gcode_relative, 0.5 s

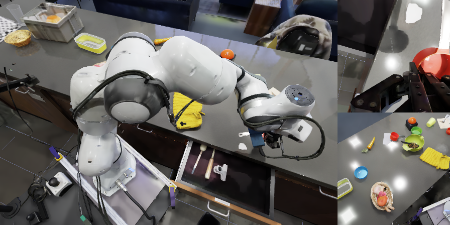R 463 -485 133, 20 -14 -97, 77 63 6, 4. Camera -36 -342 796, 43 35 -83, 63 -78 0

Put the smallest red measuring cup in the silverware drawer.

G91 G1 X-108.1 Y-79.3 Z-5.2 A0.1 B-0.5 C-15.5 S0.0
